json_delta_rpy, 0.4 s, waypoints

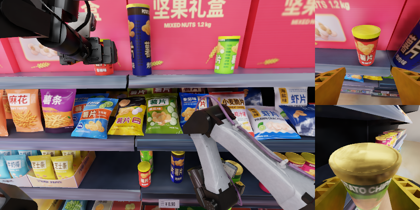R 317 -275 -141, 64 -74 -18, -76 -65 1, 69. L 330 207 341, 94 5 -32, 6 -100 1, 92. Camera -132 -6 385, 91 5 -40, 4 -100 -2

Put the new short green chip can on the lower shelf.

{"right": {"position": {"x": 0.1, "y": 0.0, "z": 0.1}, "grip": 0.63}, "left": {"position": {"x": -3.3, "y": 8.4, "z": 30.3}, "rotation": {"roll": 1.0, "pitch": -0.2, "yaw": -3.3}, "grip": 1.00}}
